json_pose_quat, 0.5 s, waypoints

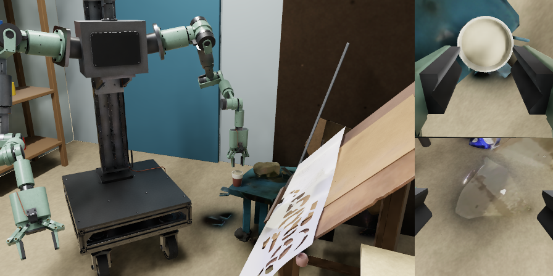R 732 -400 258, 74 5 -67, 4 -100 -3, 75. L 195 575 126, -1 0 -100, -19 -98 0, 40. Base. Camera 1708 -364 920, -84 42 -34, 45 89 0
{"right": {"position": [0.732, -0.400, 0.258], "rotation": [0.020, -0.914, -0.010, -0.404], "gripper": 0.075}, "left": {"position": [0.195, 0.575, 0.126], "rotation": [0.002, 0.995, -0.098, -0.003], "gripper": 0.040}, "base": [0.000, 0.000, 0.000]}

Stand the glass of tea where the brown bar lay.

{"left": {"position": [0.197, 0.577, 0.127], "rotation": [-0.002, 0.995, -0.099, -0.001], "gripper": 0.075}}
